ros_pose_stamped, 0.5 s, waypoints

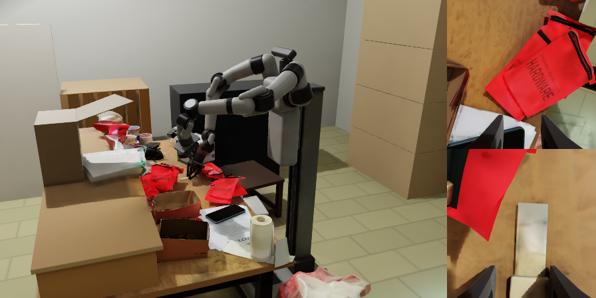R 414 -193 14, 49 2 -87, 1 -100 -1, 35. L 470 93 241, -34 -39 -86, -82 -32 47, 25. Camera 880 1717 880, -30 -89 -34, -95 32 0
right_pose: {position: {x: 0.4136, y: -0.1929, z: 0.0142}, orientation: {x: -0.967, y: -0.002, z: -0.253, w: 0.008}}
right_gripper: {position: 0.0349}
left_pose: {position: {x: 0.4698, y: 0.0929, z: 0.2408}, orientation: {x: 0.811, y: -0.519, z: -0.038, w: 0.267}}
left_gripper: {position: 0.0248}

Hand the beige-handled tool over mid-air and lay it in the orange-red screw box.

right_pose: {position: {x: 0.4111, y: -0.1952, z: 0.0133}, orientation: {x: -0.968, y: -0.002, z: -0.252, w: 0.007}}
right_gripper: {position: 0.0315}
left_pose: {position: {x: 0.4698, y: 0.0928, z: 0.2409}, orientation: {x: 0.810, y: -0.520, z: -0.037, w: 0.268}}
left_gripper: {position: 0.0263}
